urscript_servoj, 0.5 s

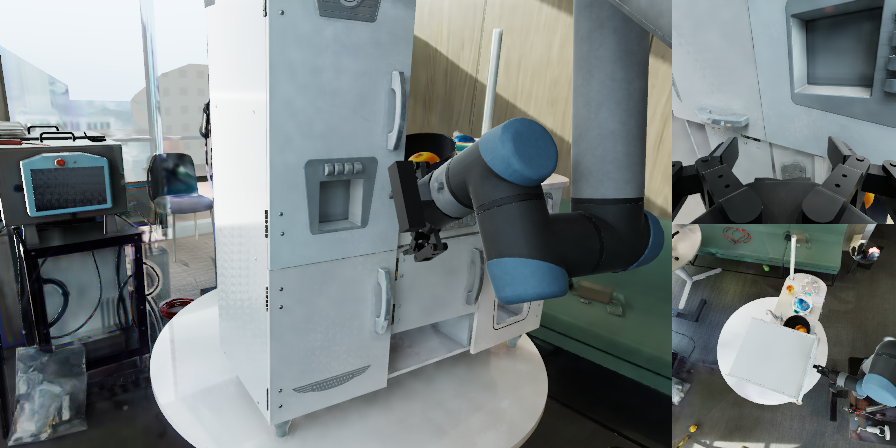R joints -211 -34 135 -250 -89 -90, 534 -164 435, 74 -44 -52, 45 -26 86, 84. Camera 175 471 638, 59 -76 -28, -78 -62 3
servoj([-3.6866, -0.5873, 2.3504, -4.3630, -1.5595, -1.5761])
rq_move(2)

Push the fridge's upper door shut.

halt
